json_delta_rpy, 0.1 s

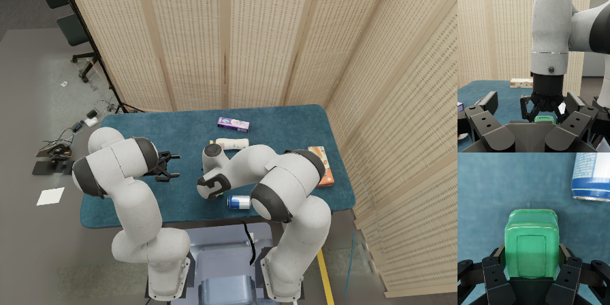R 348 65 74, 2 2 -100, -100 -9 -2, 59. L 368 219 226, 9 -100 0, -100 -9 0, 85. Camera -190 4 1239, 53 -1 -85, 1 -100 2

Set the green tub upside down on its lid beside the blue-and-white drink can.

{"right": {"rotation": {"roll": 0.0, "pitch": 0.1, "yaw": 0.3}, "grip": 0.23}}
